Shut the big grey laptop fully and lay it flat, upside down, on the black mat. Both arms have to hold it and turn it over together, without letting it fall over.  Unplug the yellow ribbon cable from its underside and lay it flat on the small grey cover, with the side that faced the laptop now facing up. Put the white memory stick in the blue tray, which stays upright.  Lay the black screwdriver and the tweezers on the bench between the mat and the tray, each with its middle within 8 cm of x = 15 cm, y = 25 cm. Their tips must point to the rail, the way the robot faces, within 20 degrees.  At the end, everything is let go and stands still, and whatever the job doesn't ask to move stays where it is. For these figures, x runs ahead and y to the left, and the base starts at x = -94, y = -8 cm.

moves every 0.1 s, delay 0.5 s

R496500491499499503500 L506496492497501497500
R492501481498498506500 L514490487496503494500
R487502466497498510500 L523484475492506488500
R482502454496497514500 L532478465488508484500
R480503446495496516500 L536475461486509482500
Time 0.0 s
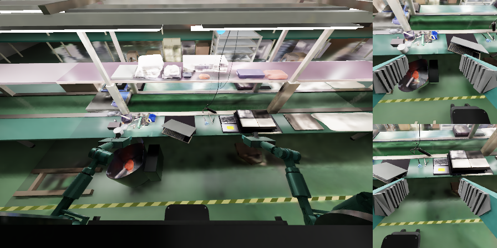C550 R614687377499565576600502499080e617640248 L384688375501567574600499500080e379639248 E500550

R479503442495496517500 L538473458485509481500
R479503442495496518500 L538473458486509481500
R478502442495496518500 L538473458486509481500
R478501441494496517500 L538473458486509481500
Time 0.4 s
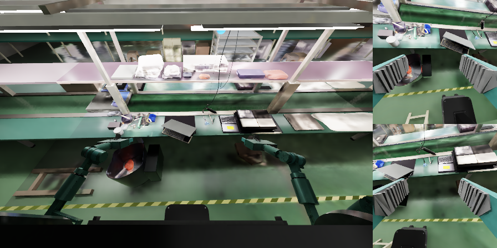C550 R608686365487566574599517502080e622638239 L393683364518575564598481494080e373638247 E500550

R479502440494496517500 L539473458485509480500
R478501442495496519500 L538472459485509481500
R478501442495496519500 L539471458486509481500
R478500441494497519500 L537472460487508481500
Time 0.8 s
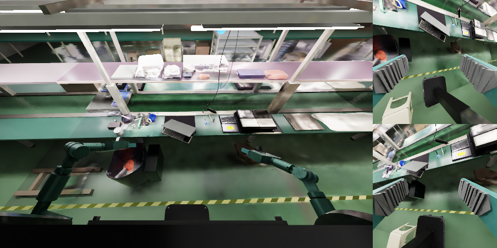C550 R599686342465564568590543505080e632632221 L410672344548578541587452490080e366636248 E500550

R478499442494497518500 L534475463488507482500
R478500441494497518500 L526481472491506486500
R478499442495497519500 L518486481494504491500
R478498443495497519500 L509492492497502496500
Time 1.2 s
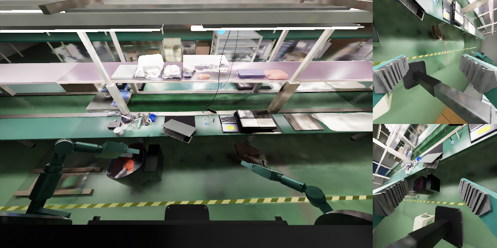C550 R590685319445556562575565508080e637623205 L426661326573567516568427494080e365636249 E500550

R478498442494496519500 L503497500
R479498446495496518500 L501499502
R481498450496497516500 L501499502
R486498463497498512500 L501498502
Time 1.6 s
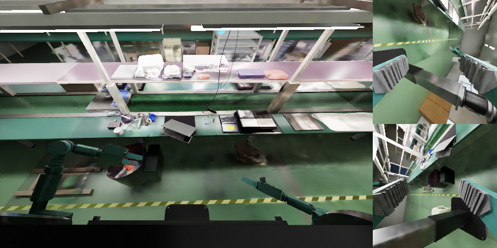C550 R580685295428543555555584506080e633617194 L437652313586552500552414500080e368636248 E500550

R491499475497499508500 L501498502
R495499486499499504500
R498499495
R500499498
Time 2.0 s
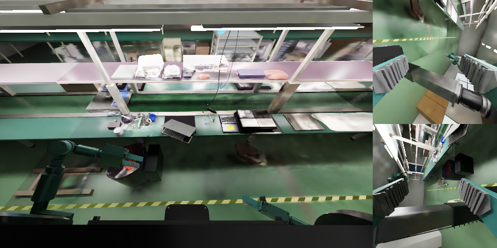C550 R572685272416526548531595502080e629615189 L438652312586551499551414501080e368636248 E500550

R500500498
R500500498
R500499497
R500499498
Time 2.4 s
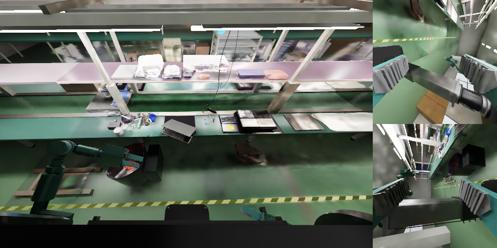C550 R569685266414521546524597501080e627615188 L438652312586551499551414501080e368636248 E500550

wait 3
B505500501
B510501501
B515501500
B518502500
B519502501
B518502501
B518502501
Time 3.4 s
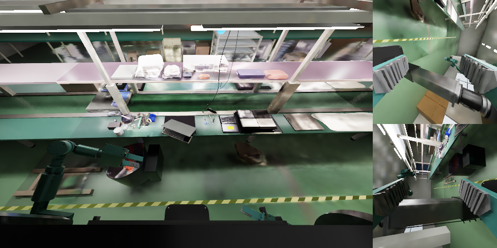C550 R569685266414521546524597501080e627615189 L438652313586551499551414501080e368636249 E500550

B518502500
B519502500
B519503501
B519503500
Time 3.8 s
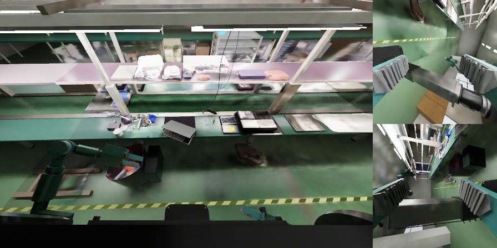C551 R569688264414521546524597501080e627618187 L438655311586551499551414501080e368640247 E500550

B519503500
B519502501
B519502501
B519502501
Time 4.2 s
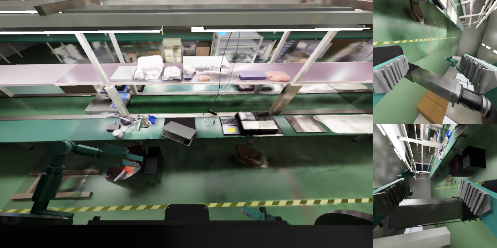C550 R570688268414521546524597501080e628618191 L439655315586551499551414501080e369640251 E500550

B519502501
B518502501
B518502500
B518502500
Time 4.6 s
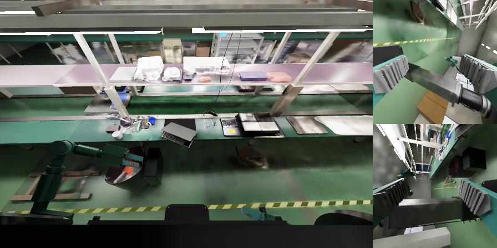C550 R567690266414521546524597501080e624620189 L436657314586551498551414501080e366642250 E500550

B519503501
B519503501
B519503500
B519502501
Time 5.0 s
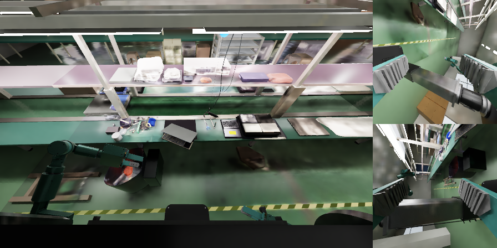C549 R568686269414521547524597501080e625616191 L437653317586551498551414501080e367638253 E500550

B519502501
B519502501
B519502501
B518502501
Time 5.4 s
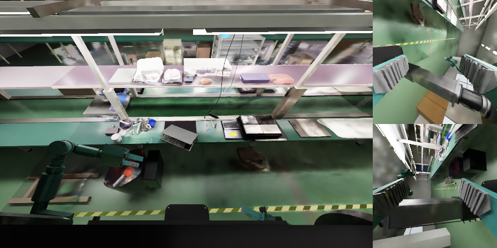C550 R573687269413521545523597501080e631618193 L441655314586551500551414502080e372639250 E500550

B518502500
B518502500
B519503501
B519503501
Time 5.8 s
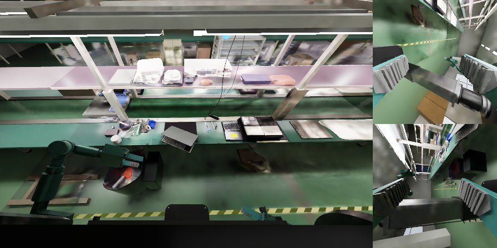C550 R574690269414521547524597501080e630621191 L443658317586551498551414500080e372642254 E500550

B519503501
B519502501
B519502501
B519502501
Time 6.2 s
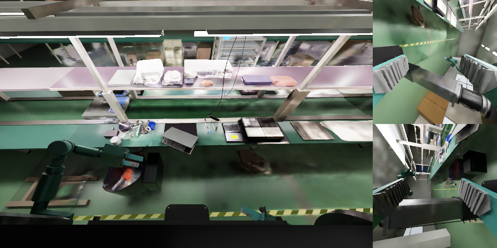C550 R571685267414521547524597501080e628615190 L440652315586551498551414501080e370637252 E500550

B519502501
B519502500
B519502500
B518503501
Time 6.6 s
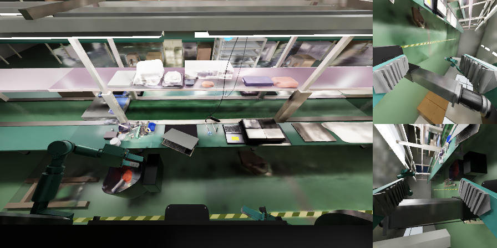C550 R572685268413521546524597501080e631615191 L441652314586551499551414501080e372637250 E500550

B518503501
B518503501
B519502501
B519502501
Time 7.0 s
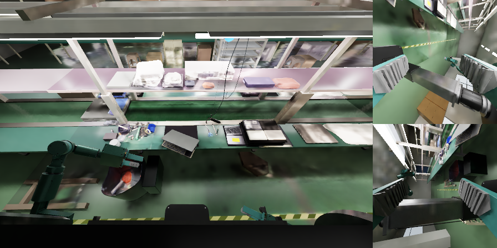C550 R569685266414521547524597501080e626615189 L439653314586551498551414501080e368637251 E500550

B519502501
B519502500
B519502500
B519502501
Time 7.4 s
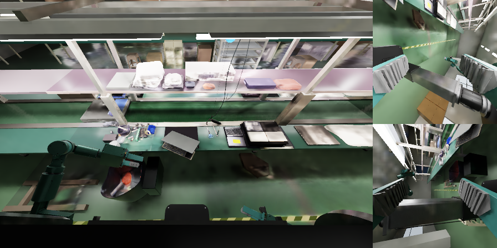C550 R569687266414521546524597501080e627617189 L439654314586551498551414501080e368639250 E500550

B519502501
B519503501
B518503501
B518503500
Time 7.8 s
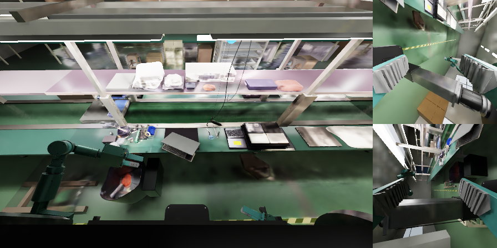C550 R572688268413521545524597501080e630618191 L440655314586551499551414501080e371640250 E500550

B518502501
B519502501
B519502500
B519502500
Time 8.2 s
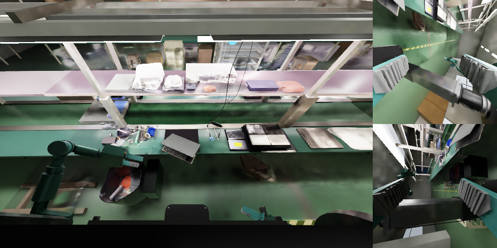C550 R570687267414521546524597501080e628617189 L439654314586551499551414501080e369639250 E500550

B519502501
B519502501
B519502501
B519503501
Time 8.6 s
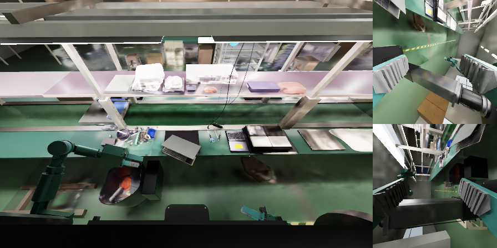C550 R568685264414521547524597501080e625616186 L437653312586551498551414501080e367637248 E500550

B519503501
B518503500
B518502501
B518502501
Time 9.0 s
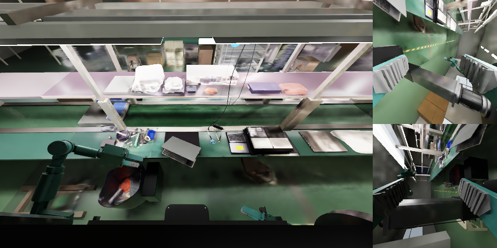C550 R572686267414521546524597501080e629617190 L441654314586551499551414501080e371638250 E500550

B519502501
B519502501
B519502500
B519502501
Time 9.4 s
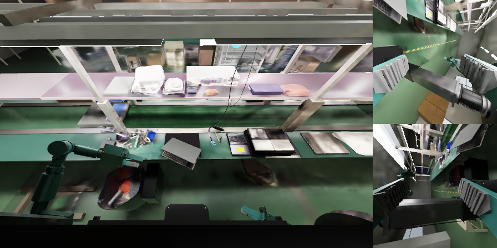C550 R569684266414521547524597501080e626614189 L438651314586551498551414501080e368636250 E500550

B519502501
B519503501
B519503500
B519503501
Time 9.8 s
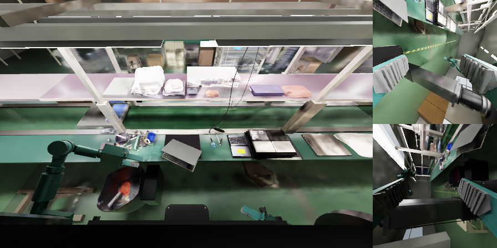C550 R569685267414521546524597501080e626615190 L438652314586551499551414501080e368637251 E500550

B518502501
B518502501
B518502501
B519502501
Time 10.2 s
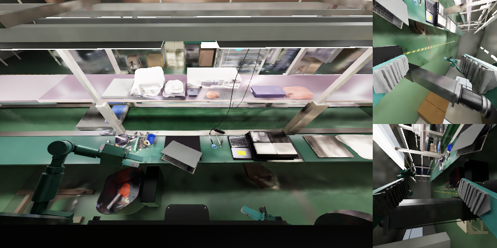C550 R571686266414521546524597501080e628616189 L440653313586551499551414501080e370638249 E500550

B519502501
B519502500
B519502500
B519503501
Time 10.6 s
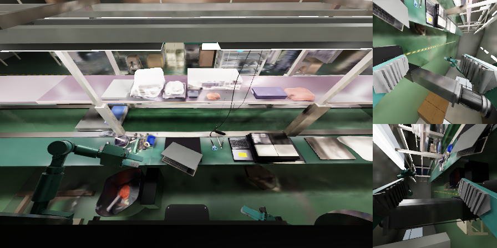C549 R567687268413521545523597501080e625617191 L435655314586551500551414501080e366639249 E500550

B519503501
B519503501
B519502501
B518502501
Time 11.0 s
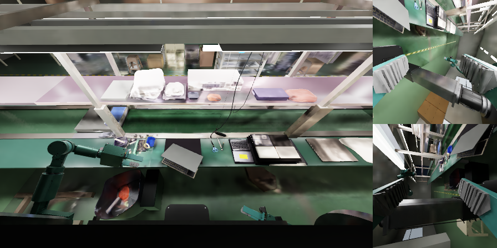C550 R568685267414521547524597501080e625616189 L437653315586551498551414501080e367637251 E500550

B518502501
B518502500
B519502500
B519502501
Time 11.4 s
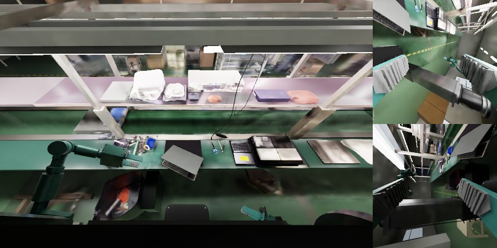C550 R571686268414521546524597501080e628616190 L440653315586551499551414501080e370638251 E500550

B519502501
B519503501
B519503501
B519503501
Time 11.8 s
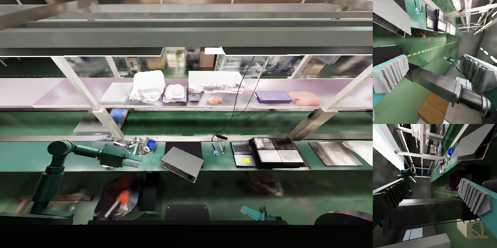C550 R571688267413521546524597501080e629618190 L439655313586551499551414501080e370640249 E500550

B519502501
B519502500
B518502500
B518502501
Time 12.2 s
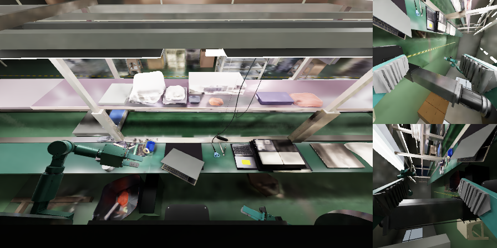C550 R570686266414521547524597501080e626616189 L439653315586551498551414500080e368638251 E500550

B518502501
B519502501
B519502501
B519503501
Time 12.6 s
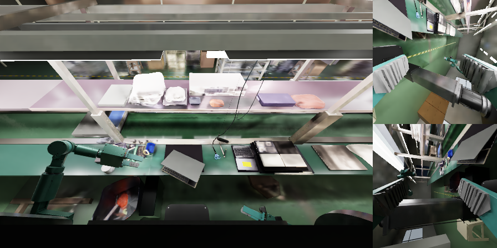C550 R571684269413521546523597501080e629615192 L440652315586551499551414501080e370636250 E500550

B519503501
B519503501
B519502500
B519502500
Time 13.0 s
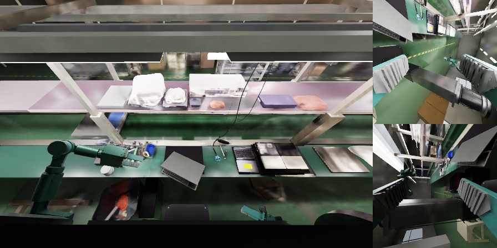C550 R572691268414521547524597500080e629621190 L442658317586551498551414500080e371643253 E500550

B518502501
B518502501
B518502501
B519502501
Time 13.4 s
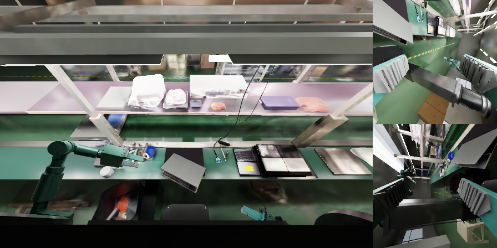C551 R570685268414521547524597501080e627616191 L439653316586551498551414500080e369637253 E500550

B519502501
B519502500
B514502500
B509502500
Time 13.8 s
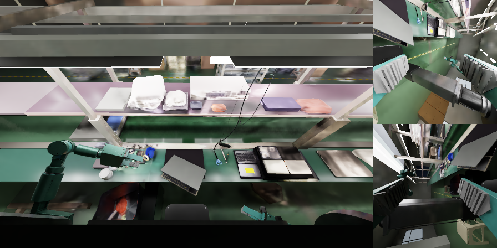C551 R571687266414521547524597501080e628617188 L440654314586551498551414501080e370639250 E500550

hold
hold
hold
hold
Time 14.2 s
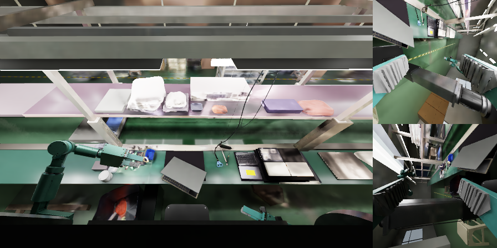C550 R571687267413521546523597501080e629617190 L439654314586551499551414501080e370639249 E500550

R500507500e500506499 L500507500e500507499
R500514500e500513499 L499514500e500514499
R500518500e499517499 L500518500e500518499
R500518500e499517499 L500518500e500518499
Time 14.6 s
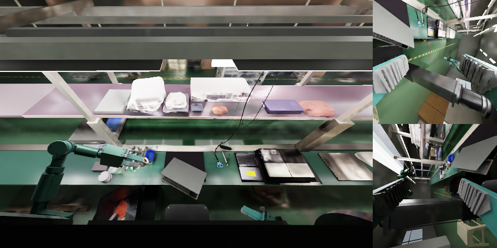C550 R573685268413521546523597501080e631617192 L441653315586551499551414501080e372638250 E500550

R500518500e500517499 L500518500e500518499
R500517500e500517499 L500517500e500518499
R500517500e500517499 L500517500e500518499
R500518500e500517499 L500518500e500518499
R500518500e500517499 L500518500e500518499
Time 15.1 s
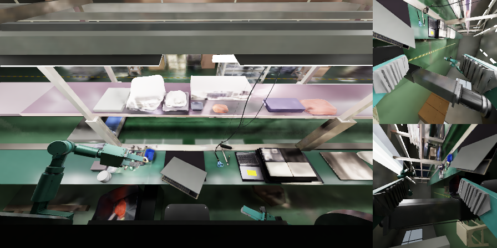C550 R569690264414520546523597501080e626620187 L438657312586551499551414501080e368642248 E500550

R500518500e500517499 L500518500e500517499
R500518500e500517499 L500518500e500517499
R500517500e500516499 L500517500e500518499
R500517500e500517499 L500517500e500518499
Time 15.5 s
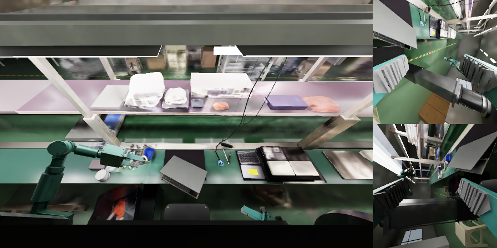C550 R568689267414520547523597501080e625619190 L438656316586551498551414500080e367641253 E500550

R500518500e500517499 L500518500e500518499
R500518500e500517499 L500518500e500518498
R500518500e500517499 L500518500e500518499
R500518500e500517499 L500518500e500518499
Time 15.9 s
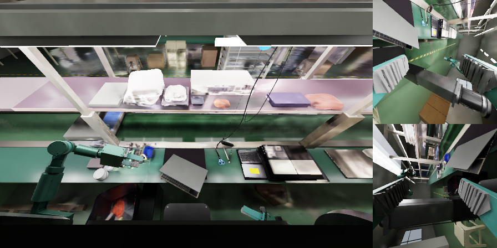C550 R569689265414520546523597501080e627619187 L438656312586551499551414501080e368641249 E500550

R500517500e500517499 L500518500e500517499
R500517500e500517499 L500517500e500517499
R500518500e500517499 L500517500e500518499
R500518500e500517499 L500518500e500518499
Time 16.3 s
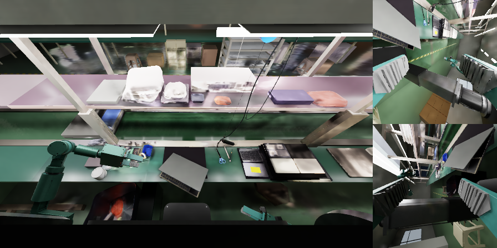C550 R570691265414520547523597501080e626621187 L439658313586551498551414500080e368643250 E500550

R500518500e500517499 L500518500e500518499
R500517500e500517499 L500517500e500518499
R500517500e500517499 L500517500e500518499
R500518500e500517499 L500518500e500518498
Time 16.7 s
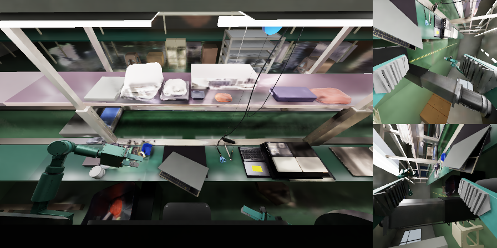C550 R571690264414520547523597501080e628620186 L440657312586551498551414500080e370642249 E500550

R500518500e500517499 L500518500e500517498
R500518500e500517499 L500518500e500517498
R500518500e500517499 L500518500e500518499
R499517500e500517499 L500517500e500518499
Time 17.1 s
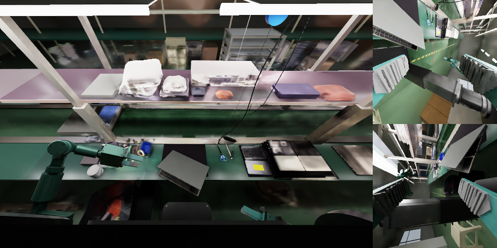C551 R569690263414520547523597501080e625620185 L438657311586551498551414500080e367642248 E500550

R500517500e500517499 L500517500e500518499
R500518500e500517499 L500518500e500518499
R500518500e500517499 L500518500e500518499
R500518500e500517499 L500518500e500518499
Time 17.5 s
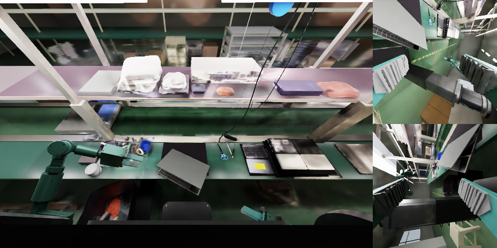C550 R572688267413520545523597501080e630618191 L440655314586551500551414501080e371640249 E500550

R500518500e500517499 L500518500e500518499
R500517500e499517499 L500517500e500518499
R500517500e499517499 L500517500e500517499
R500518499e500517499 L500518500e500517498
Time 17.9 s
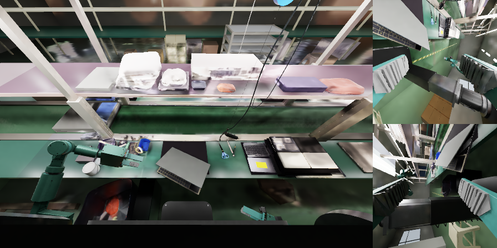C550 R571688265413520545523597501080e629618189 L440655312586551500551414501080e370640247 E500550

R500518500e500517499 L500518500e500518498
R500518500e500517499 L500517500e500518499
R500518500e500517499 L500517500e500518499
R500517500e500517499 L500518500e500518498
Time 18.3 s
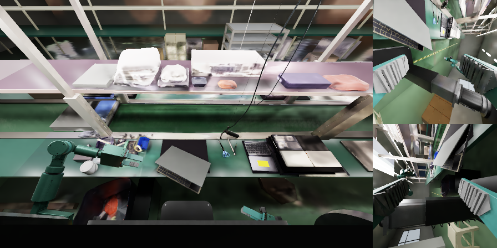C550 R567689270414520547523597501080e624619193 L436656318586551498551414500080e366641254 E500550

R500517500e500517499 L500518500e500518498
R500518500e500517499 L500518500e500518498
R500518500e500517499 L500518500e500518499
R500517500e500517499 L500517500e500518499
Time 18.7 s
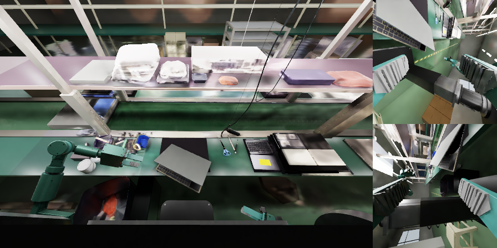C550 R572688266413520544523597501080e631619191 L440656311586551501551414502080e371640246 E500550

R500518500e500517499 L500517500e500518499
R500518500e500517499 L500518500e500518498
R500517500e500517499 L500518500e500518498
R500517500e500517499 L500518500e500518498
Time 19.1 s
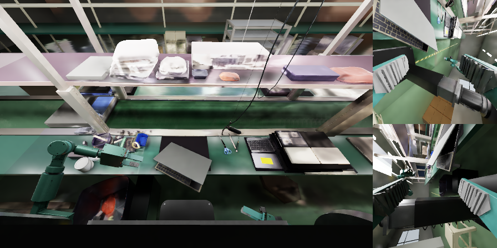C550 R571684264413520545523597501080e629615187 L439651310586551500551414501080e370636246 E500550

R500518500e500517499 L500518500e500518498
R500518500e500517499 L500518500e500518498
R500518500e500517499 L500517500e500518499
R500512500e500511499 L500511500e500512499
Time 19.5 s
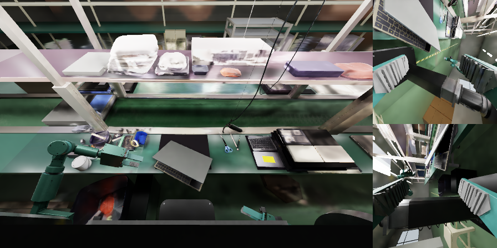C550 R569689266413520546523597501080e627619190 L438656313586551499551414501080e368641249 E500550

R500506500e500505499 L500506500e500506498
R500503500e500502499 L500503500e500503499
R500502501e500503498 L500503500e500504499
R500502500e500503497 L500502500e499505499
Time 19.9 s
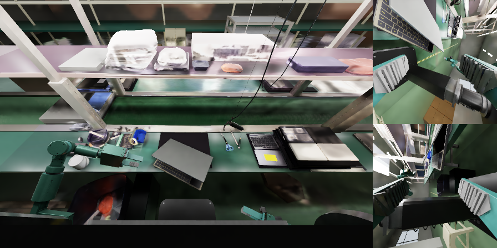C549 R571684271413520546523597501080e629613194 L440651317586551499551414501080e371634253 E500550

R500503500e500503497 L500502500e499506500
R500503499e500503498 L500504500e500505499
R500502500e500502498 L500503500e500504499
R500503500e500503498 L500502500e499504499
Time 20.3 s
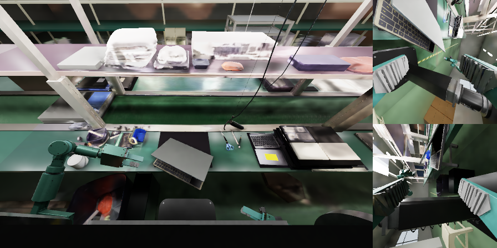C550 R571689266414521546524597501080e629619189 L440656313586551499551414500080e370641248 E500550

R500503500e500503498 L500503500e499505499
R500503500e501504497 L500503500e499506500
R500503500e501503498 L500503500e499505499
R500502500e500502498 L500502500e500504499
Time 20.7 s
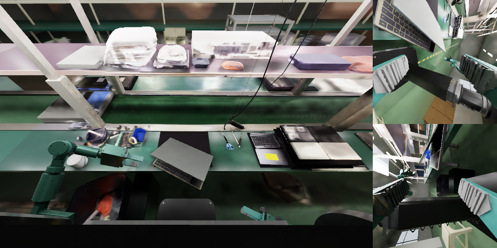C550 R571686265414520547523597501080e628616188 L441653314586551498551414500080e370638250 E500550

R500503500e500503498 L500503500e500505499
R500503500e500503497 L500503500e499506499
R500503500e500503498 L500504500e499505499
R500502500e500502498 L500503500e500504499
